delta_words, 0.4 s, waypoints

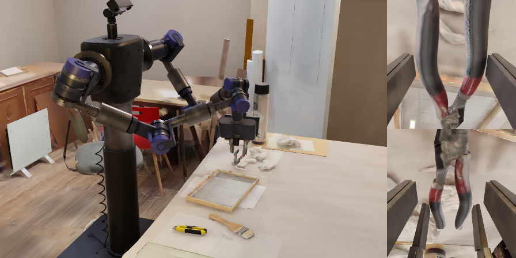R 201 753 1786, 8 94 33, -97 0 24, 50. L 215 783 1845, -6 98 -20, 97 1 -24, 54. Camera 876, 0 34 94, 100 0 0

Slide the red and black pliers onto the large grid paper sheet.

R down 29 near 2 close 1 L right 1 away 1 tipaway 0 close 41
